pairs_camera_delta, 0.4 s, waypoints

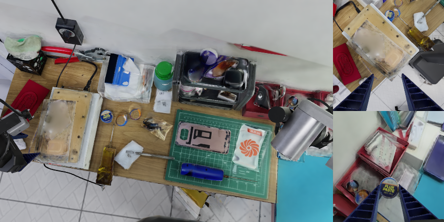R 428 41 897, 56 -3 83, 43 87 -25, 38. L -347 87 795, 34 0 94, 61 76 -22, 57. Camera 961, 0 -27 -96

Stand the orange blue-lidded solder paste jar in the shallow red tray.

R: position x=+0 y=-11 z=+5 rotation rx=-0.1 ry=+0.0 rz=-0.1 grip=-7 | L: position x=+1 y=+0 z=+0 rotation rx=-0.3 ry=+0.1 rz=+0.8 grip=+1
